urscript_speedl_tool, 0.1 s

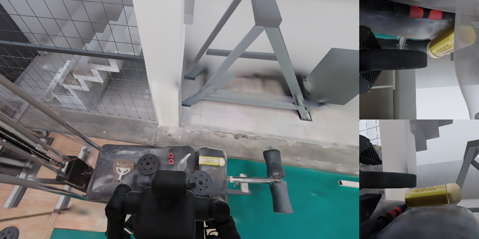R 211 1326 211, -11 -4 99, -9 100 3, 51. L 125 1318 287, 96 10 27, 10 -99 -1, 27. Camera 1400, 1 84 55, 100 -2 0

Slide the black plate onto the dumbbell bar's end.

speedl(in_tool([0.071, 0.012, -0.048, -0.15, -0.07, -0.84]), a=5) # right
rq_move(136) # right
speedl(in_tool([-0.002, 0.056, -0.146, -0.03, -0.05, -0.02]), a=5) # left
rq_move(255) # left
